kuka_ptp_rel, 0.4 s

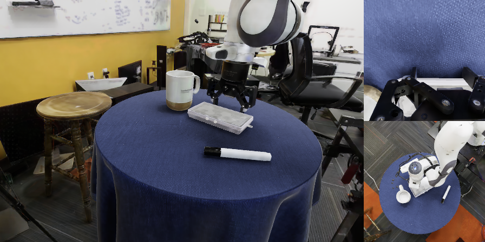R joints -2 33 -8 -129 16 163 -97, 518 -106 1, 2 1 -100, -95 31 -2, 88. Camera 467 502 263, 28 -85 -45, -94 -33 4

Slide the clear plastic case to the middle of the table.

PTP_REL {A1 0.45, A2 0.39, A3 1.06, A4 1.21, A5 -1.93, A6 -0.75, A7 -2.16}
